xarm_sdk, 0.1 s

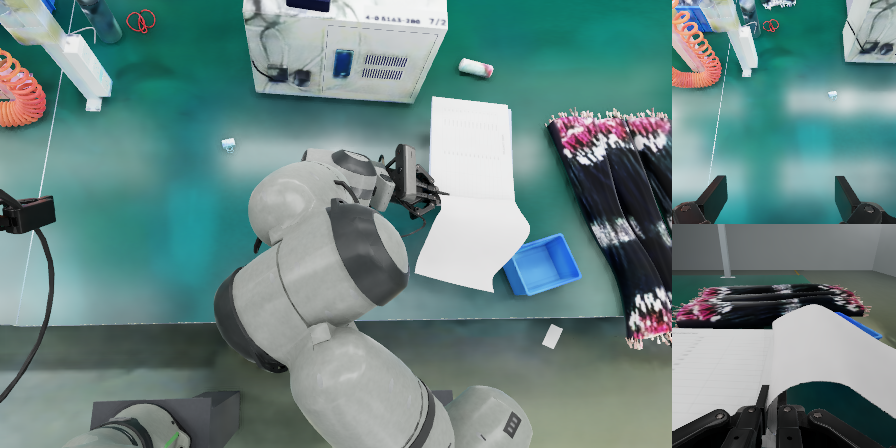R 498 -389 129, -9 -95 -31, -100 9 2, 10. L 352 307 501, 50 0 -86, 0 -100 0, 88. Camera 163 -54 1047, 28 -9 -96, -2 -100 8
right.set_servo_cartesian([498.4, -389.5, 128.7, 176.9, -71.7, -92.2])
right.set_gripper_position(101)
left.set_servo_cartesian([352.5, 307.4, 500.9, 179.9, -30.2, 0.2])
left.set_gripper_position(850)

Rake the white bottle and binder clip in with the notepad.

right.set_servo_cartesian([529.4, -407.7, 128.5, 175.4, -71.6, -88.3])
right.set_gripper_position(0)
